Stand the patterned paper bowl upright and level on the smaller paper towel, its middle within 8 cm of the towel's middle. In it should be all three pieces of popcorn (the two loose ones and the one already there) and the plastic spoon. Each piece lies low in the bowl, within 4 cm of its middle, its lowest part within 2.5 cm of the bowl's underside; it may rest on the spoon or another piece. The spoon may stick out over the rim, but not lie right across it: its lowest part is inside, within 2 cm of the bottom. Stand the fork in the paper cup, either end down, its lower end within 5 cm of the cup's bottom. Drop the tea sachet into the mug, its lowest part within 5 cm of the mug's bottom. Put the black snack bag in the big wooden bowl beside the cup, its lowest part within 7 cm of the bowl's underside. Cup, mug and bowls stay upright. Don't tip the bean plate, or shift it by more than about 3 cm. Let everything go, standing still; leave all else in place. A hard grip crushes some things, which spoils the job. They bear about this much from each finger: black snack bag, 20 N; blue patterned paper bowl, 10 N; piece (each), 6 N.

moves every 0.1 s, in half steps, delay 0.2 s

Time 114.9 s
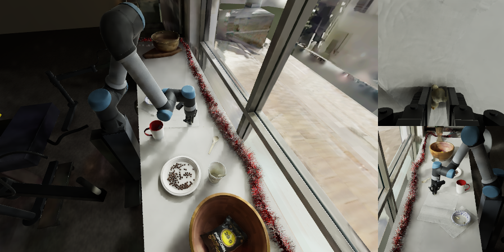C551 R503707425506599509561489578015

hold
hold
hold
hold
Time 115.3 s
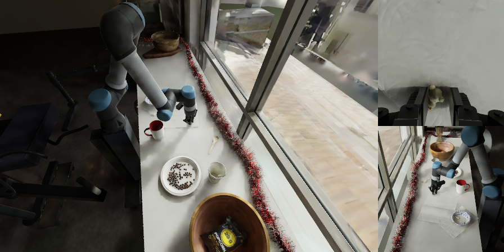C551 R503707425506599509561489578020

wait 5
R499500498500500500494
R499500498500500500494
R500500500500500500495
hold
hold
hold
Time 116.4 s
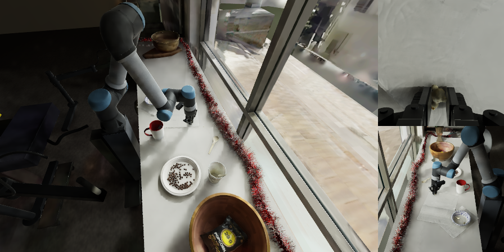C551 R502707425506599509561489578015

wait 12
R500500500500500500505
R500500500500500500505
R500500500500500500505
hold
hold
hold
